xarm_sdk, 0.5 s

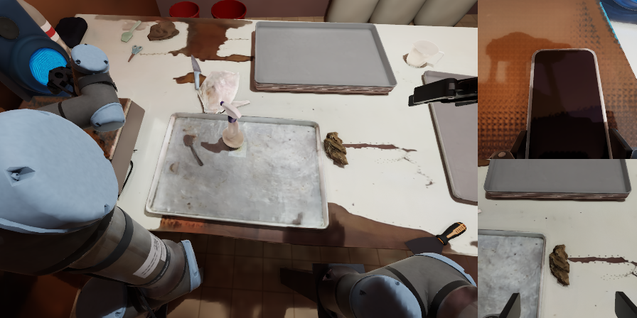R 374 -373 445, 50 -1 -87, -1 -100 1, 88. L 539 535 180, 11 56 -82, 98 -19 0, 77. Camera 83 4 773, 44 1 -90, 1 -100 -1
right.set_servo_cartesian([373.7, -373.2, 445.1, 179.4, -29.8, -0.4])
right.set_gripper_position(849)
left.set_servo_cartesian([538.6, 535.3, 180.0, -179.7, -34.6, 78.6])
left.set_gripper_position(752)

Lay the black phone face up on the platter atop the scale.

right.set_gripper_position(850)
left.set_servo_cartesian([520.8, 542.8, 179.3, -179.9, -34.9, 78.8])
left.set_gripper_position(357)
